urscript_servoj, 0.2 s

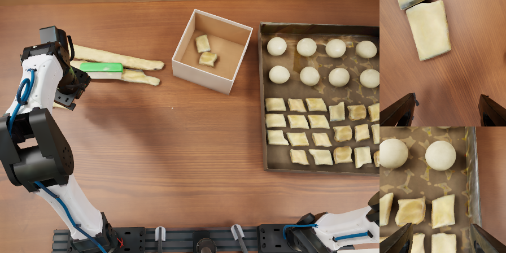R joints -53 101 69 -30 -30 -45, 315 -528 125, 64 -1 -77, -2 -100 0, 51. L joints 12 119 91 -58 -8 -53, 394 352 68, 4 13 -99, 91 -42 -2, 56. Camera 38 27 919, 29 0 -96, -2 -100 -1
servoj([-0.9208, 1.7542, 1.1971, -0.5274, -0.5295, -0.7831]) # right
rq_move(116) # right
servoj([0.2045, 2.0755, 1.5834, -1.0104, -0.1376, -0.9209]) # left
rq_move(105) # left

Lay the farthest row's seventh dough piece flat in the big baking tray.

rq_move(113) # right
servoj([0.2724, 2.1444, 1.6772, -1.0396, -0.1319, -1.0063]) # left
rq_move(103) # left
